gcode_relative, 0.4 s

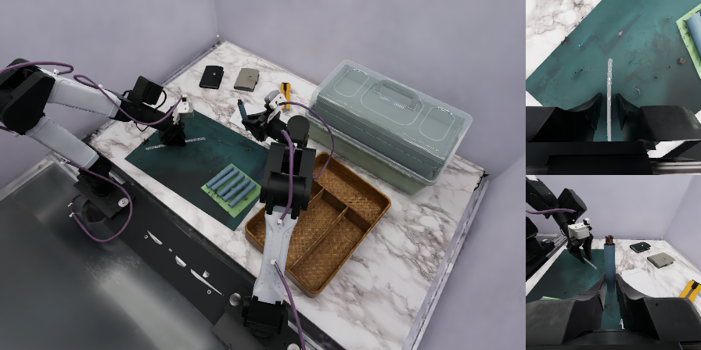R 401 69 139, -4 99 11, 100 4 2, 17. L 278 254 25, 54 -44 -72, -62 -79 2, 28. Camera -58 -349 831, 41 32 -85, 62 -79 0

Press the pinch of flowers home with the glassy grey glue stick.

T1 G91 G1 X0.0 Y0.0 Z0.0 A0.0 B0.0 C0.0 S10.0
T2 G91 G1 X0.0 Y0.0 Z0.4 A0.0 B0.0 C-0.1 S27.6
